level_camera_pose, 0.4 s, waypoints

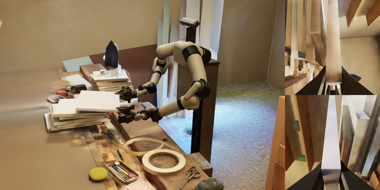R -170 707 1937, -92 -8 -39, -9 100 0, 18. L -142 709 1693, -85 -8 51, 9 -100 0, 18. Camera 913, 0 34 94, 100 0 0
R458677734408492461491600500018 L464677673415492551509400500018

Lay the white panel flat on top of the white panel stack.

R451675732407495463495600499000 L457676670415497552504400501000
